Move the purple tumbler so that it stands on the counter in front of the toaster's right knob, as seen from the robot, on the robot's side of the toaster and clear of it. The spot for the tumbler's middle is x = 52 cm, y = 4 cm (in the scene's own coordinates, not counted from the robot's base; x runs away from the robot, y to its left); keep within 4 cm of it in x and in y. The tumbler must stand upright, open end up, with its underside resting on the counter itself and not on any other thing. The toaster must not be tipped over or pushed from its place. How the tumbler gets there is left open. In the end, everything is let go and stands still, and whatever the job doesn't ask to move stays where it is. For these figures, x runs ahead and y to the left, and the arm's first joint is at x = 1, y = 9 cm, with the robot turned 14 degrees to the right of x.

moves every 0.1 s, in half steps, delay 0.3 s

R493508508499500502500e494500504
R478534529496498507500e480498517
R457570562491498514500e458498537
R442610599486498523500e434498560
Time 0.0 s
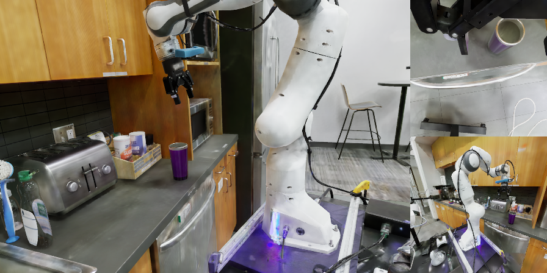C514 R482526494525597500452513413087e563453426

R438644631484498529500e414502583
R445664655486500531500e402508598
R460668661491502528500e402516605
R477658653494504525500e412522602
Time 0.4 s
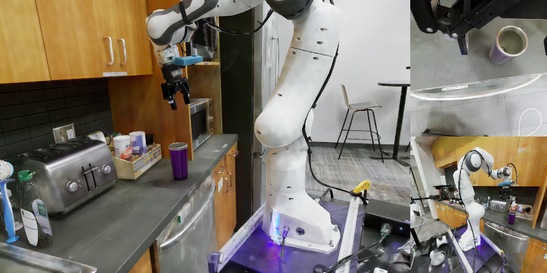C514 R476534502517599499452508413087e558453430

R491632630498506520500e429524588
R497592594499504515500e450520563
R495548555499502510500e471512537
R489514526500500506500
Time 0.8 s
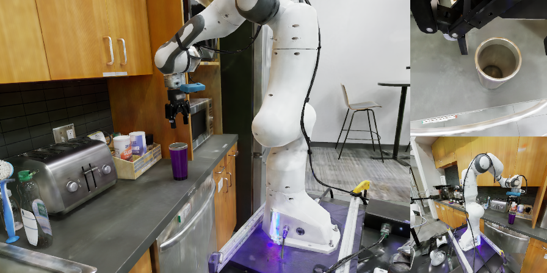C514 R472559525503600496450498414087e547454442

R486496512
R487490508
R489492507
R490494505
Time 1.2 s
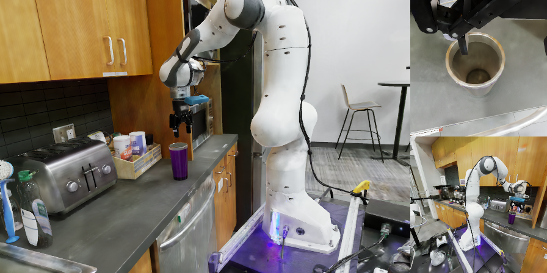C514 R473568533499600496448496415087e541456449

R492496504
R495498503
hold
hold
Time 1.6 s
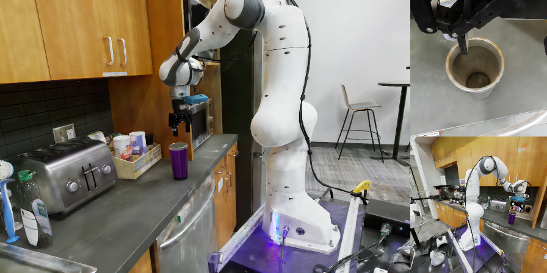C514 R472567534498600496448496415087e541456449

hold
hold
hold
hold
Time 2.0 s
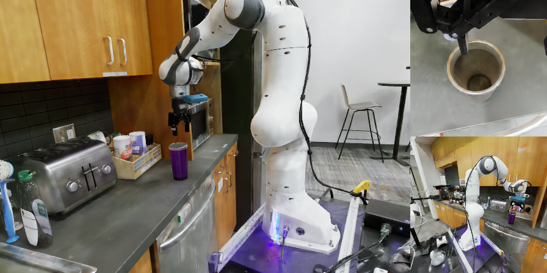C514 R471567534497600496449495414087e541456449

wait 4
R501514496498498499493
R504530495498500499493
R504550495500500500488
R503564497500500500494
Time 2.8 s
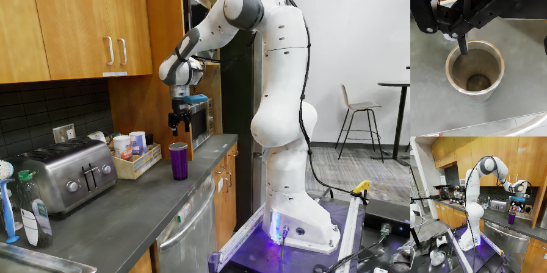C514 R471567534497600496449495414086e541456450

R503566499502500501489
R503560499501500503494
R502544501503500503487
R502530501503500503492
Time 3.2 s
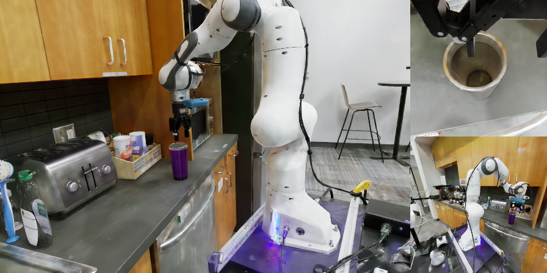C514 R471573534498600494449494414073e539457451

R503516499503500503460
R501508498503500503460
R501504498503500503460
R503504499503500503460
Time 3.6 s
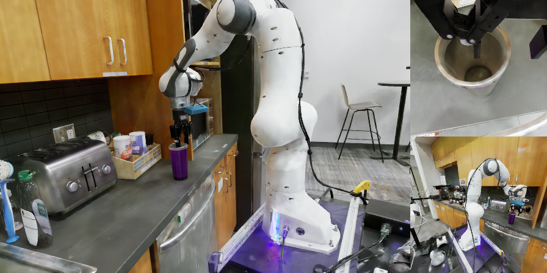C514 R471579534499600494449494414060e536458454

R503504499503500503460
R503504499503500503469
R503504497503500503478
R504502495504500501487
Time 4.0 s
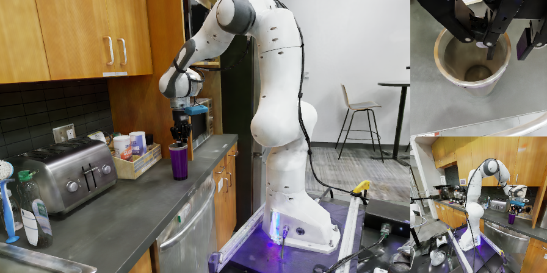C514 R471580534499600494449494414027e536458454

R504502495502500501493
R504500495502500501493
R504500495500500500493
R504500495
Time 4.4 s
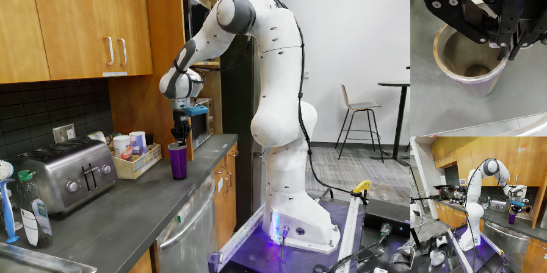C514 R471580534497600495449494414007e536458454

R503500497
R503500497
R503500497
R503488497
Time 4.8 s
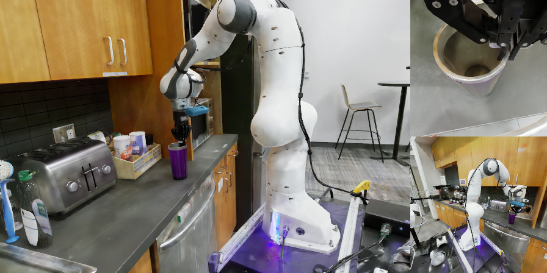C514 R471580534497600496449495414007e537458453

R503476497
R503458497
R503440499
R500442500
R499452502
R499464504
R500476506
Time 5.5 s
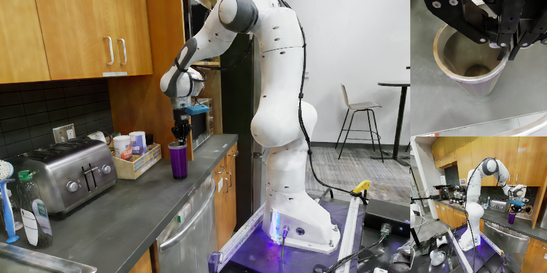C514 R471578533497600495449494414007e538458452

R500482506
R500482506
R499482508
R498484508
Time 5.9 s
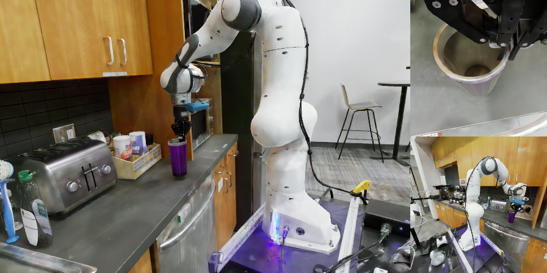C514 R472575533496600495449494414007e540457451

R498490506
R499496504
hold
hold
